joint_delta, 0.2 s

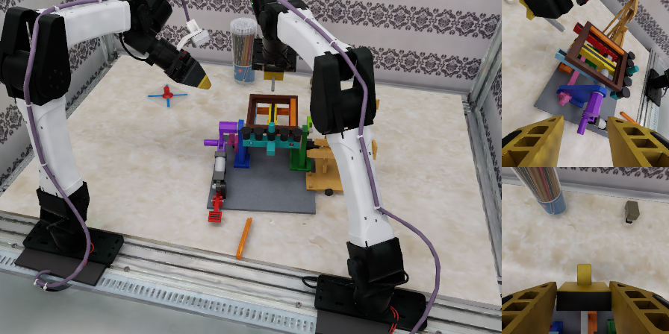R joints 33 131 130 -54 13 20, 499 -21 176, 58 10 -81, 15 -99 -2, 50. L joints -8 99 85 -56 50 30, 348 112 207, 8 -78 -62, -77 -44 46, 41. Camera -433 -181 755, 69 17 -70, 23 -97 -1

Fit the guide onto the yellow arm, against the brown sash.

R502507480492497500458 L500500500500500500499
